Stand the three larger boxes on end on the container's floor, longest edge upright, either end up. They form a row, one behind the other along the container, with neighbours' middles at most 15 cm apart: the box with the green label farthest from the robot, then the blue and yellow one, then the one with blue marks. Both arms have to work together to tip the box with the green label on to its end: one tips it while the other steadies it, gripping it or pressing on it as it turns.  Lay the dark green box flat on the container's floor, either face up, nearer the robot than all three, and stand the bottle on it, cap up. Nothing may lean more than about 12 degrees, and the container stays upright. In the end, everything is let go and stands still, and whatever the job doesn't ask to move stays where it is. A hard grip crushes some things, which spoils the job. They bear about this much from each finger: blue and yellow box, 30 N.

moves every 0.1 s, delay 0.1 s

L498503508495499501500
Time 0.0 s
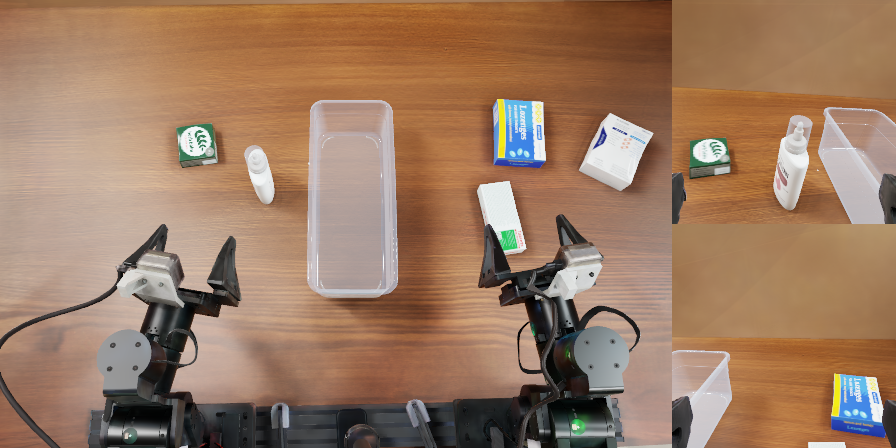C572 R559675306483500599598507517095 L453680304521508598597484481095

L496507517491498501500
L493510528484497502500
L490503534483496503500
L491494526490496504500
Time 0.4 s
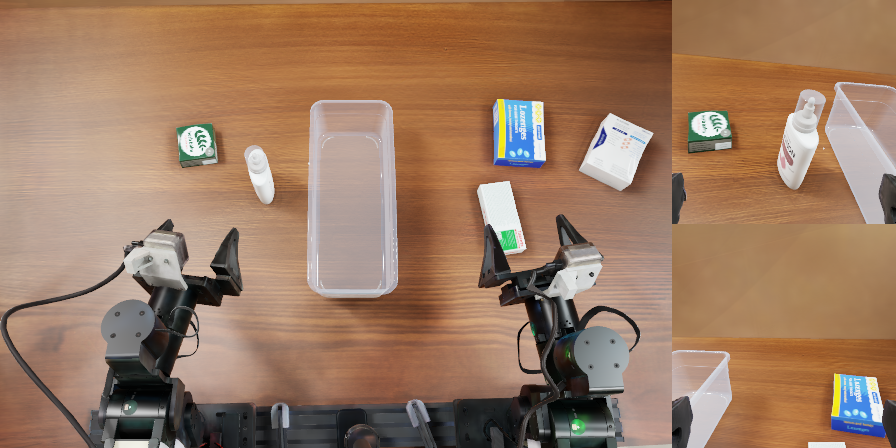C572 R559675306483500599598507517095 L452687309520525595597481484095

L489493529491495505500
L488494534489495505500
L490492529492496504500
L490496530491496504495
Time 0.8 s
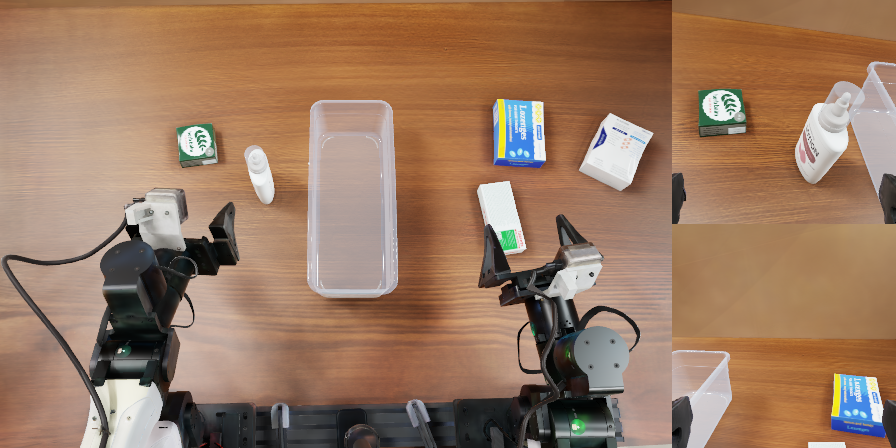C572 R559675306483500599598507517095 L450690318515543589598482492095

L488499534487496505495
L490495530491497504500
L489498531490496505500
L487498535488495505500
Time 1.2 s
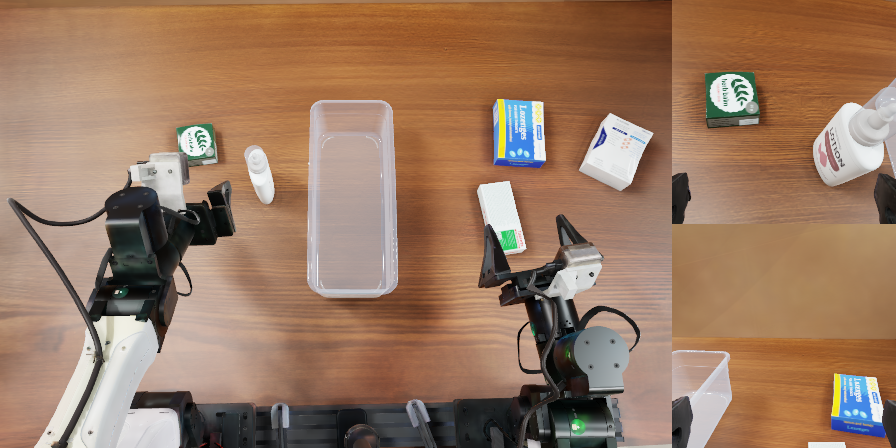C572 R559675306483500599598507517095 L448694326512558580599483498090

L489496531491496504500
L489496533491496505500
L488499536487496505500
L490497532491497504500
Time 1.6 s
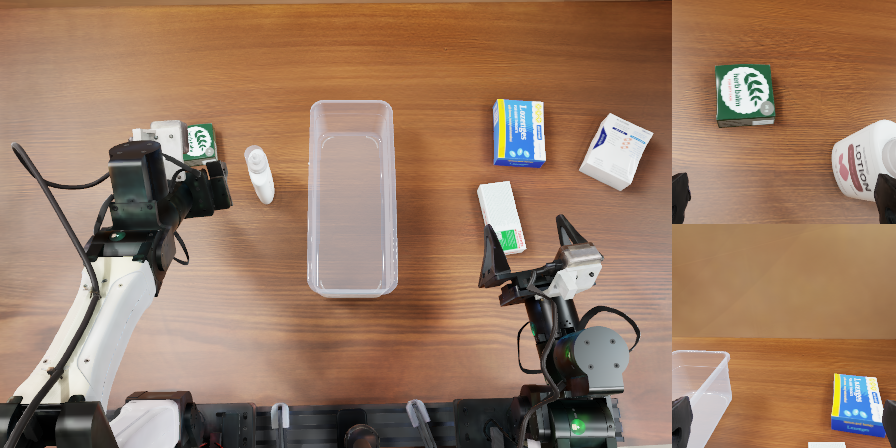C572 R559675306483500599598507517095 L445697334507572569599487504090

L490498534491497504500
L489500534488496504500
L490499533491496504500
L490499530492496504494
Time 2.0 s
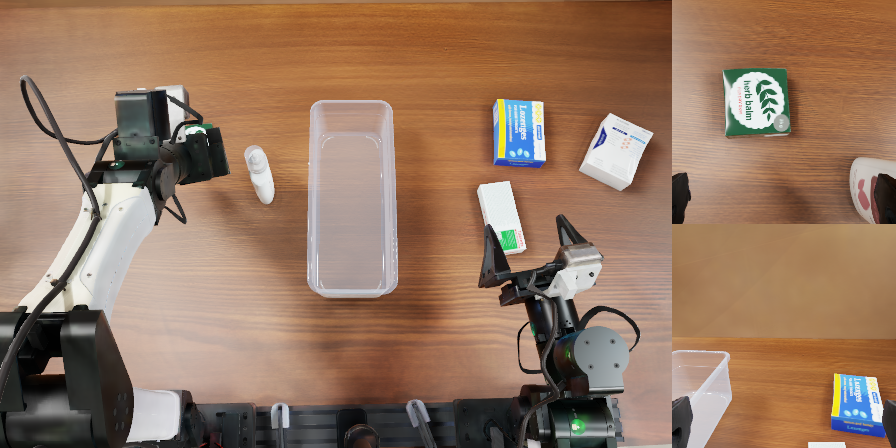C572 R559675306483500599598507517095 L443700343502584555599491509090

L491498527492497503494
L492499529493497503500
L492500524494497503500
L494498519497497502500
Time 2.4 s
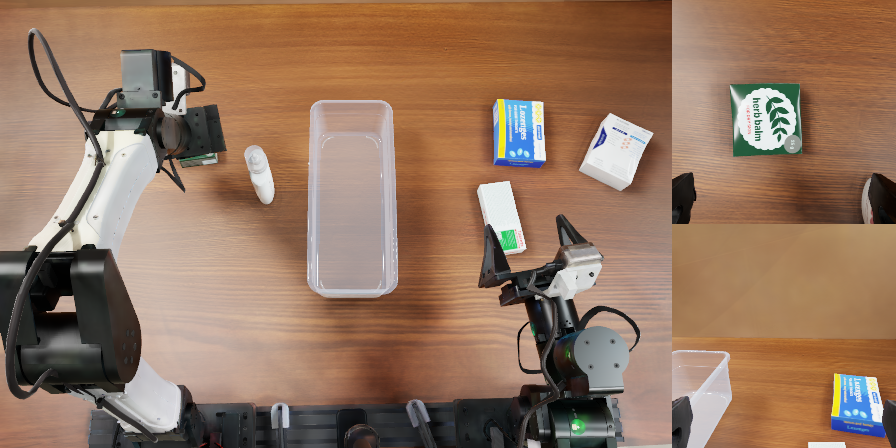C572 R559675306483500599598507517095 L441702350499590544599496512085

L494497517498497502500
L495497515498497502500
L495498515498497501500
L495499515497497501500
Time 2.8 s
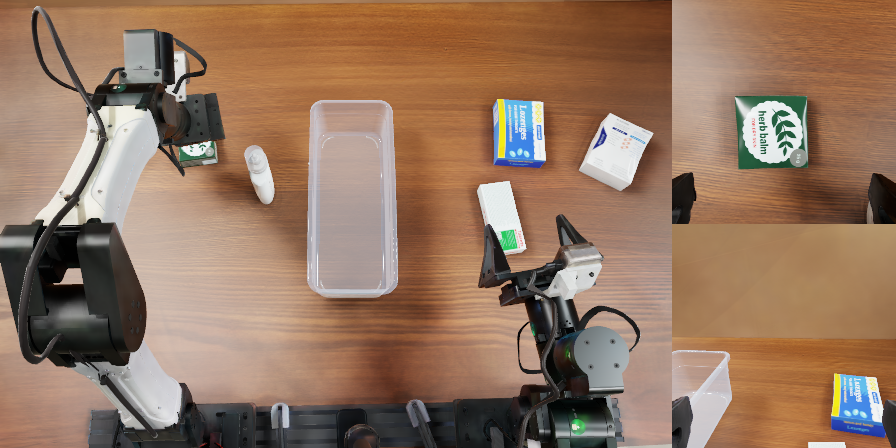C572 R559675306483500599598507517095 L440702353497592539599498513085

L495500515497497501500
L495500515498497501500
L496499511500497501500
L496497508
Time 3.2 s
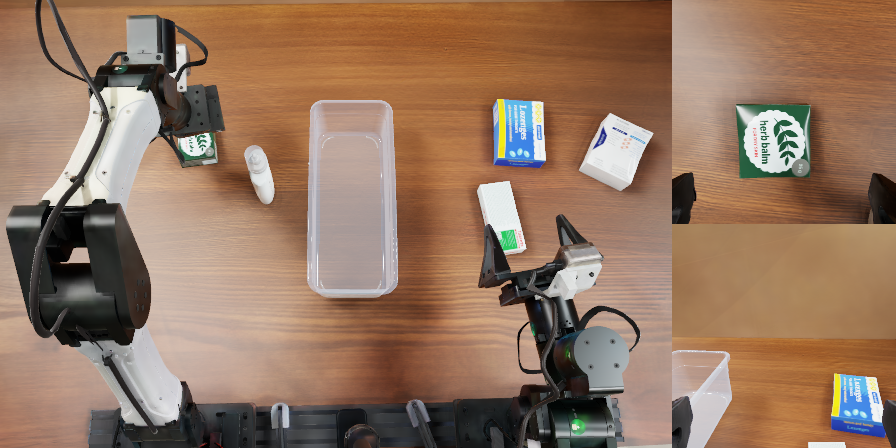C572 R559675306483500599598507517095 L439703356496594534599499514085

L497496507
L497496507
L497496507
L497497506
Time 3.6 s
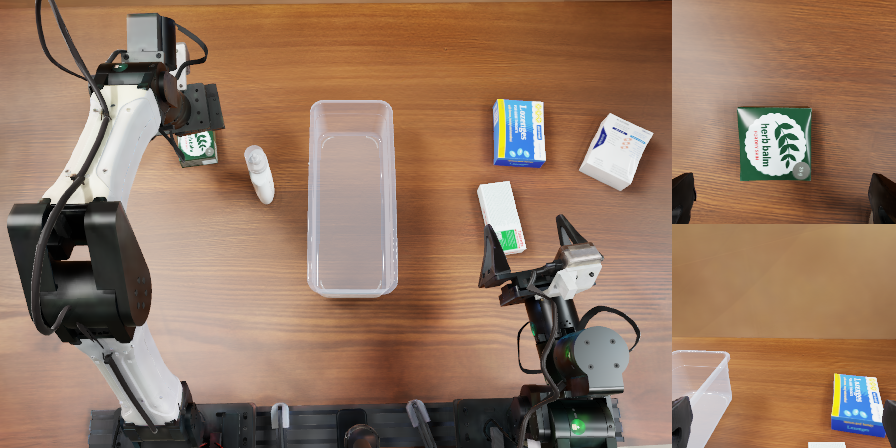C572 R559675306483500599598507517095 L439703357496594534599499515085

L497498504
L498500502
hold
hold
